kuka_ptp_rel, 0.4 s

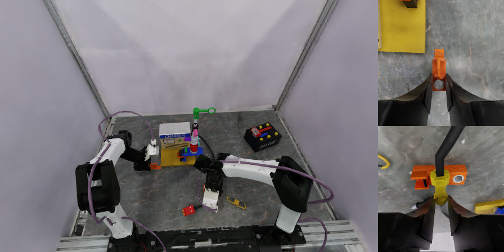R joints 52 104 69 -54 0 -113, 234 -57 49, 0 3 -100, 26 96 3, 22. L joints 6 100 71 -63 41 92, 315 252 94, 4 -67 -75, -100 -8 1, 24. Camera -123 67 893, 65 -2 -76, -5 -100 -2

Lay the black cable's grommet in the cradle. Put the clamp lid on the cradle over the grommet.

R: PTP_REL {A1 -0.01, A2 0.96, A3 -1.11, A4 1.94, A5 0.06, A6 0.28}
R: GRIP(0.0)
L: GRIP(0.0)
